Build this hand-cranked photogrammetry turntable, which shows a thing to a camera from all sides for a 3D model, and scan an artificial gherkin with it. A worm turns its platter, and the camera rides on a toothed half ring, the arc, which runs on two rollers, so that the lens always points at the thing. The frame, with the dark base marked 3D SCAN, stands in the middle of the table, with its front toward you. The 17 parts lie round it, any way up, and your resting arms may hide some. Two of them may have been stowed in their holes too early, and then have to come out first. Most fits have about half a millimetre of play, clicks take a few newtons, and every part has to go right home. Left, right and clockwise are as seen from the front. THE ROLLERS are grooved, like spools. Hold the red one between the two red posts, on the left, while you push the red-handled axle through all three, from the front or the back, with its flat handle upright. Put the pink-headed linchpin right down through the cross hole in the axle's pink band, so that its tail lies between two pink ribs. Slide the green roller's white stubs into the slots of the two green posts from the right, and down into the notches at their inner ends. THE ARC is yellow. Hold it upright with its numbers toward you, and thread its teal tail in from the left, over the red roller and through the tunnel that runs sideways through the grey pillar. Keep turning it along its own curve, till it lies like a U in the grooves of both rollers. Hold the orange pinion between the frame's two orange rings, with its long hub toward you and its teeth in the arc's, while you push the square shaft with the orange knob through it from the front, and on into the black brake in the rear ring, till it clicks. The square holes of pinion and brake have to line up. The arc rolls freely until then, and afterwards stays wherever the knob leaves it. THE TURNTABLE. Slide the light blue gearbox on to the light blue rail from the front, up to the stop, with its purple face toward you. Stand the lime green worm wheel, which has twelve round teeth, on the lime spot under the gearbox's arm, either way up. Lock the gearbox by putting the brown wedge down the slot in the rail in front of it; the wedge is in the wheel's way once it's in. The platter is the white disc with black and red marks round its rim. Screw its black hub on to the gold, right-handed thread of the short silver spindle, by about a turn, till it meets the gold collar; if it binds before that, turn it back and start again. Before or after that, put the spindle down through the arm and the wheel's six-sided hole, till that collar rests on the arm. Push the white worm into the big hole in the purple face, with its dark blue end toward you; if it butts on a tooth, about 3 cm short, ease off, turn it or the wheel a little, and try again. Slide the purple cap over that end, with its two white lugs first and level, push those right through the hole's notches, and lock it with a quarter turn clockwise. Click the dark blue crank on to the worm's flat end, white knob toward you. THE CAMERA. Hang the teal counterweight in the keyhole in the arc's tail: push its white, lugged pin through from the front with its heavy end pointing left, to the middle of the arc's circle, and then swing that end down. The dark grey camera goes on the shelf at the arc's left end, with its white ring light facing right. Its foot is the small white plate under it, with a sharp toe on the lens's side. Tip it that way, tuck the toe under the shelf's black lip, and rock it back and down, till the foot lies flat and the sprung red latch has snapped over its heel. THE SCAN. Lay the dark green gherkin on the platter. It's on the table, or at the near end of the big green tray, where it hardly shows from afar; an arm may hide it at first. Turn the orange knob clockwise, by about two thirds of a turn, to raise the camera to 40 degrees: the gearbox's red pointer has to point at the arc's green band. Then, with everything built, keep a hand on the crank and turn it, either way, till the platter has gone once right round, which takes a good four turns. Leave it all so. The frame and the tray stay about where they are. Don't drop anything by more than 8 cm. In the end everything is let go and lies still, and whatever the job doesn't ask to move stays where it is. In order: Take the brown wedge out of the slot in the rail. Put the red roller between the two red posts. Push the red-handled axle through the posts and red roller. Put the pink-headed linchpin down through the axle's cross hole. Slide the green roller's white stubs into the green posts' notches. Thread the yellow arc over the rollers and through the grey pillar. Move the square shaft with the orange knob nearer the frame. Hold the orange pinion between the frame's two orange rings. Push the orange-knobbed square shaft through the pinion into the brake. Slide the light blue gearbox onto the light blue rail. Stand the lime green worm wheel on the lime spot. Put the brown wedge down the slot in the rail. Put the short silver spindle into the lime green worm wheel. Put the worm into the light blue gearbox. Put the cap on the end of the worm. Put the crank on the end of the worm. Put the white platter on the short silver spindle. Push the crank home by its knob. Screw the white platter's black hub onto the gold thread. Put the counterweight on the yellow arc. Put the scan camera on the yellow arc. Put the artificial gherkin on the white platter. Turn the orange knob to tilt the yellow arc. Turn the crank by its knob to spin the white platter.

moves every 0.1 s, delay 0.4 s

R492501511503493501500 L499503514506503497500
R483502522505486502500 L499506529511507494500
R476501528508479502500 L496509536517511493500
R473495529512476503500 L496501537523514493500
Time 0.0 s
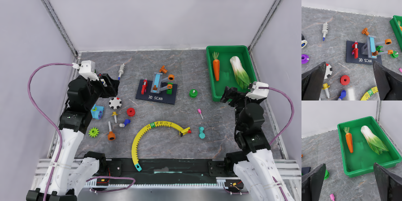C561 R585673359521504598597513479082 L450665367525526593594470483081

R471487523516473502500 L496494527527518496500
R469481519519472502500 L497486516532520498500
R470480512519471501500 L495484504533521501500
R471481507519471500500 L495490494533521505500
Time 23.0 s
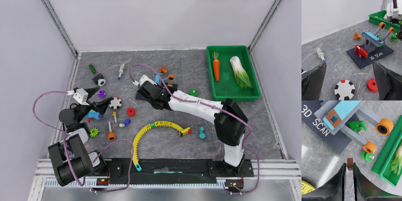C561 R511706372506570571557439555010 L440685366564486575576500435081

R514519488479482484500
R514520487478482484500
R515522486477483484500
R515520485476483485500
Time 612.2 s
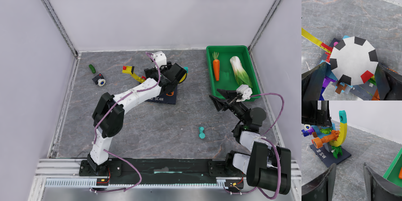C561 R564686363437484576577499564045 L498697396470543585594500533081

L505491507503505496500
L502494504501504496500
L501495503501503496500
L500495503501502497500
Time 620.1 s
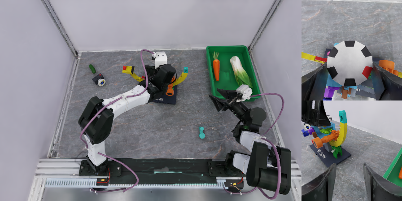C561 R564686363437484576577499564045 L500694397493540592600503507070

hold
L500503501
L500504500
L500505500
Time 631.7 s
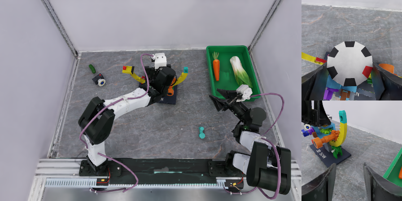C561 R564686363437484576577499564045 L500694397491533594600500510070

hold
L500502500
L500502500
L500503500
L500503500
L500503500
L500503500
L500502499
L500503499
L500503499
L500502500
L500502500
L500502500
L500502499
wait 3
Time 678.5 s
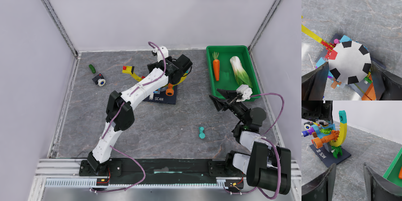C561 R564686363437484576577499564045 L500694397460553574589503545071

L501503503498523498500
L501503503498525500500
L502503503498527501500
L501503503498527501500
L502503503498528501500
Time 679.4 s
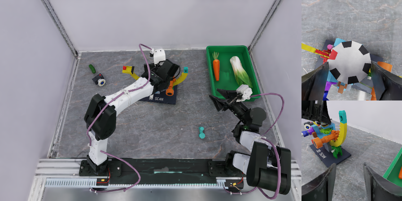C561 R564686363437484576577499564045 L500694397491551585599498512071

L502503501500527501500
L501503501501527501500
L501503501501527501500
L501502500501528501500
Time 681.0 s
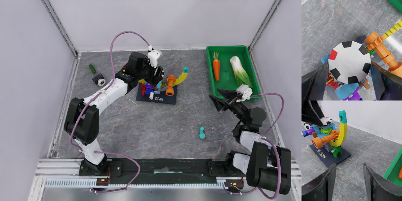C561 R564686363437484576577499564045 L501694397566549557566497425071

L501501498501527501500
L500501498501527501500
L500501498502527501500
L500501498502527500500
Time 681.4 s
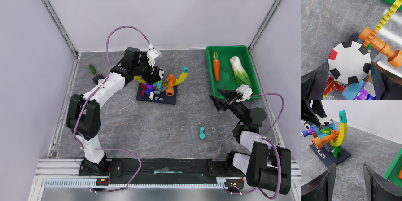C561 R564686363437484576577499564045 L501694397577550539547497412071

L500500500500500500500
L500500500500500500500
L499500501501497500500
L499499502
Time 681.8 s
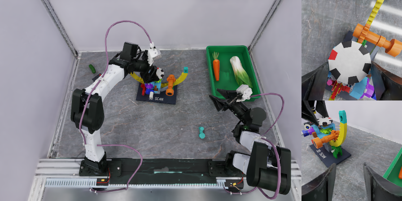C561 R564686363437484576577499564045 L501694396583552520526496404072

hold
hold
L499499501498501501500
L499500501498504501500
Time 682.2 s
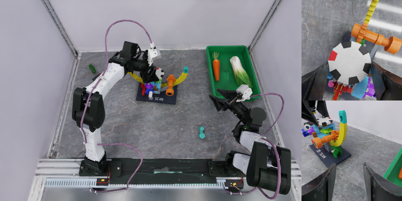C561 R564686363437484576577499564045 L501695396584550520525497403072

L499500501498507501500
L499500500500509500500
L499500499500511499500
L499500499501512498500
L500500500500500500500
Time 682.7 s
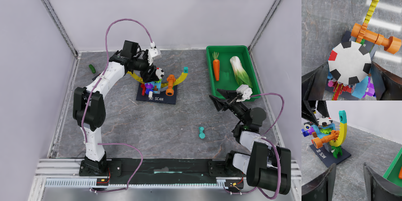C561 R564686363437484576577499564045 L501694397583552517523495403072

L500500500500500500500
hold
hold
hold
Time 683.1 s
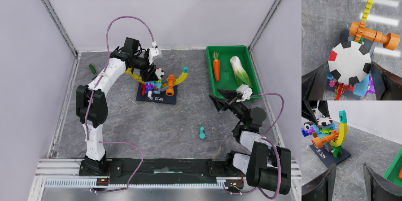C561 R564686363437484576577499564045 L501695396583554511516495401072

L500499500500499500514
L500499500500499500510
L500499500500499500508
L502496499
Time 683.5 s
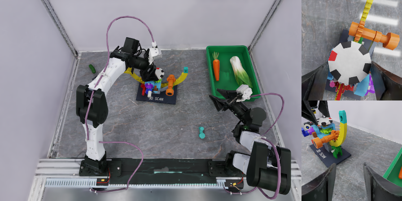C561 R564686363437484576577499564045 L501695396584554512517495402072

L503495498
L503494498500502497500
L503494498501502497500
L503494498501502497500
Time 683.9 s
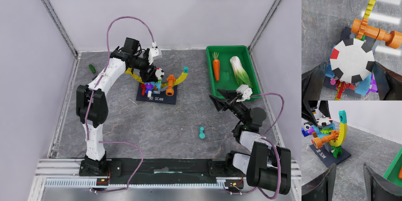C561 R564686363437484576577499564045 L500696397582556514519495402080

L503494498501502498500
L503495498
L502495499
L502496499
L501496500
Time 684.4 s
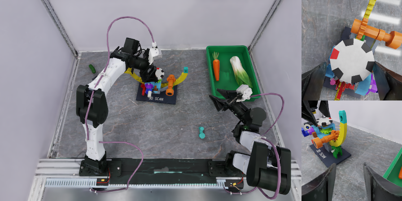C561 R564686363437484576577499564045 L500696397582555513519495402080

L501496500
L500497500
L500497501
L500497501
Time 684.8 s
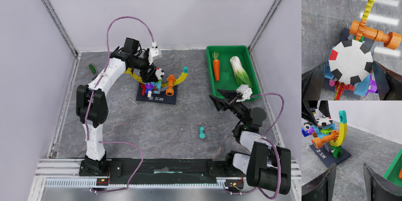C561 R564686363437484576577499564045 L501695397583555512518494402080

L499497501
L500497501
L500497501
L500497500
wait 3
R496501508492501502508 L502495498
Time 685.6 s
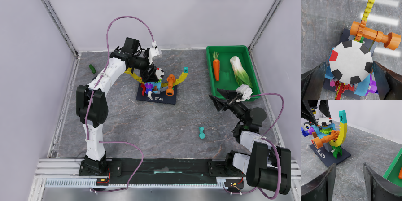C561 R564686363437484576577499564045 L501695397583554513518495402080

R493503516485501504508 L504490496499501500500
R491505522478503506506 L504484496
R490509523475504506500 L502481497
R490520519471506505500 L492484495
R489526514469506503500 L481486494497500501500
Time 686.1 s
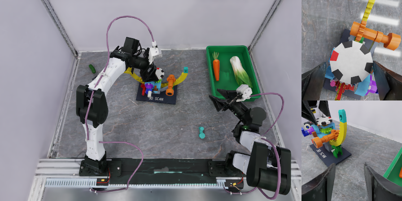C561 R564687364437487577577504564053 L501694397583554513518495402080

R489527509470506501500 L470488499497496498500
R489526505471505500500 L462484506499492494500
R493522502478505499500 L466484508501492494500
R492523498478504498500 L465485510502489491500
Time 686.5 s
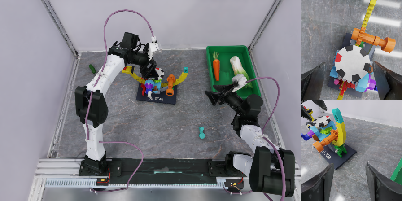C561 R560688371439502579577522559053 L501687397584553513517497402080

R490524496477504498500 L467488512503487489500
R491518496481503498500 L474494509501488490500
R490518493480503497500 L467491513504486488500
R490520490478503496500 L465488513506485487500
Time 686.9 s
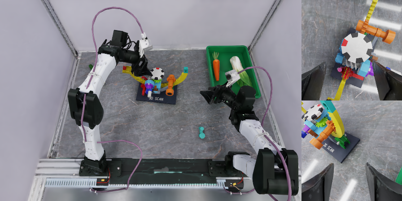C561 R557695371442520579580535549053 L490681399584550520525498403080

R491516491481502497500 L472492509505488489500
R491517488480502495500 L467490508507486488500
R492520484479503494500 L465490505508486487500
R492515486482502495500 L471495502506488489500
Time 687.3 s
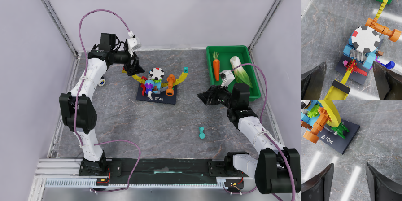C561 R554700370445537575582541540053 L480681401585542532537497407080

R493516483482502494500 L466493500507487488500
R495517480481502492500 L465492498509487487500
R494514482483502493500 L469498494507489488500
R495513480483501492500 L466497490508488488500
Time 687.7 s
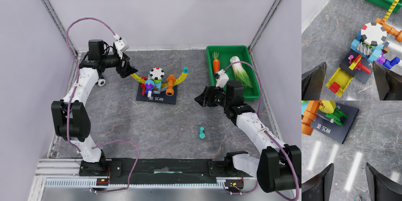C561 R551705366448553567585543532053 L470680400583532545549497413080

R498513478483502491500 L467496487510489488500
R498512478484502491500 L468499483510489489500
R499511476484501490500 L468499479510489489500
R500511475485501489500 L471498475511490490500
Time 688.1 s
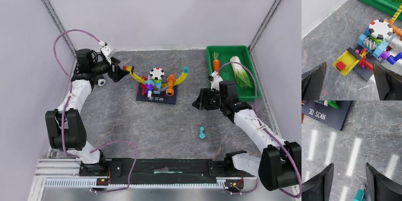C561 R549710361453566558588541524053 L460679398580521557558497419080

R501511474485501489500 L472501471511490490500
R503510473485501487500 L475502467511491491500
R505509472485501486500 L478503465511492491500
R506508472486501486500 L481504464511493492500
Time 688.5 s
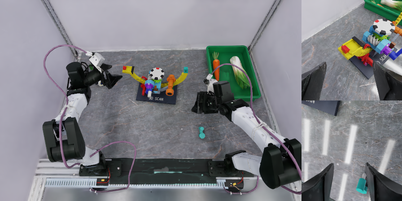C561 R549714354460578548592535519053 L451681391575509566567497425080

R508507472487501486500 L485504463510493493500
R509506474488501486500 L489504465509494495500
R509505477489501487500 L493503468508495496500
R508503481491501489500 L494502473507496496500
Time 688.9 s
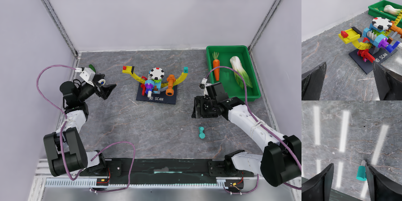C561 R549717347470588537595526516053 L443684379569497572572497431080

R507501485493501491500 L495503481504496496500
R507500485494500491500 L496503489502497496500
R507500486495500491500 L497501495501497497500
R506500486495500491500 L496502498499497497500
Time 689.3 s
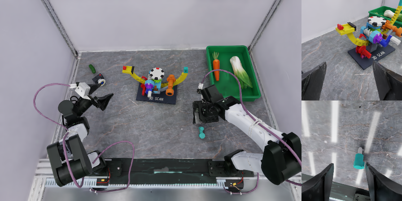C561 R551719340480594528598516514053 L441685369566489574575501433080

R507500487495500491500 L495505500498496496500
R506499488495500492500 L494507500497496496500
R506499489496500492500 L494508501496496495500
R506499489496500492500 L494508502496496496500
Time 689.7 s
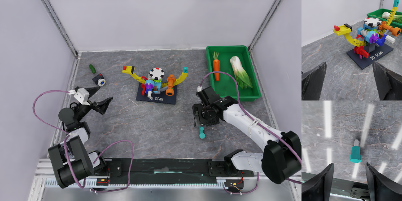C561 R552720337487596524598510515053 L441684366567486573574504433080

R505499491497500493500 L496505503497497496500
R504498494497501495500 L497503503499497498500
R503497496498501496500 L497501502499497498500
R502497497498501497500 L498500501
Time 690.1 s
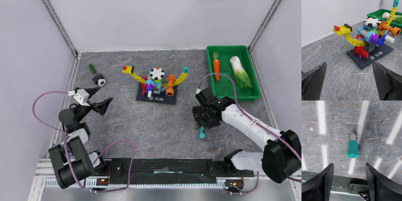C561 R554720334493598521599504516053 L441685365566486574574502433080

R502497498
R501497498
R501498498
R501499498
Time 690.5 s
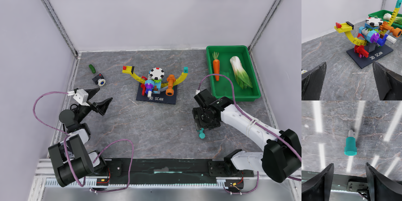C561 R554721333495598519599502516053 L440686366564486576576499435080

R501500498
hold
hold
hold
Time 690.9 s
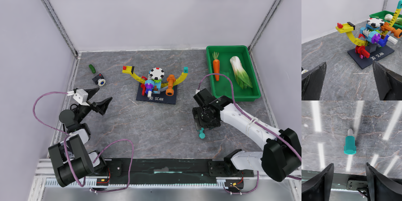C561 R555720332497598518599500515053 L440686366563485576577500436080

hold
hold
hold
hold
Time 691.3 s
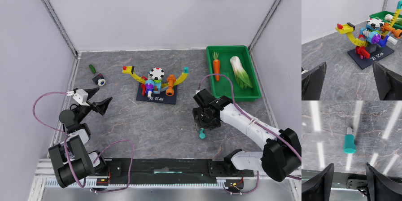C561 R555720332498598518599500515053 L440686366563485576577500436080

R499508504501501501485
R498515506501503502485
R498518507501503502489
R500521505501503501500
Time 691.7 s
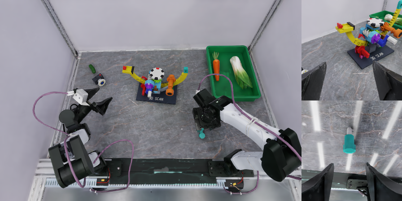C561 R555720332498598518599500515053 L440686366563486576577499436080

R500521503
R501519502
R501516502
R502514502
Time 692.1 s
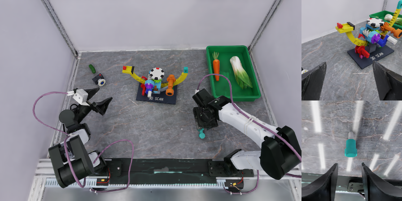C561 R554723334497598518599500514039 L440686366563486576577499436080

R502515501
R503516500
R504517500
R504514500
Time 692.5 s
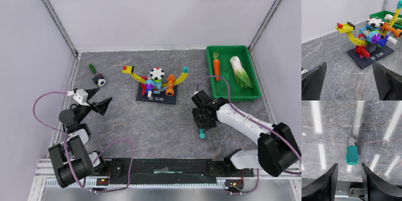C561 R553726335497598519599501514039 L440686366563486576577499436080

R504511500
R504509499
R505508498
R505508497
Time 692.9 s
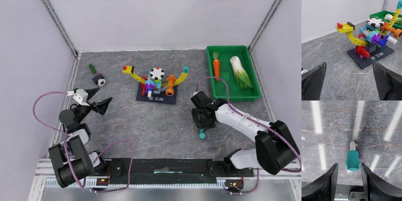C561 R553729335497598519599501514039 L440686366563486576577499436080

R505506497
R503503500
hold
hold
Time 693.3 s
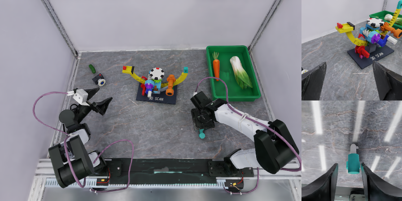C561 R553730335497598519599501514039 L440686366563486576577499436080

hold
hold
R500500499500500500468
R500500499500500500468
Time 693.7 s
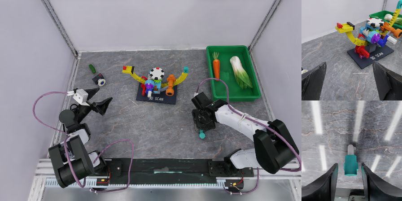C561 R554731335497598519599501512039 L440686366564486576577499436080

R500500499500500500479
R500500499500500500490
R500500499500500500490
R500500499500500500490
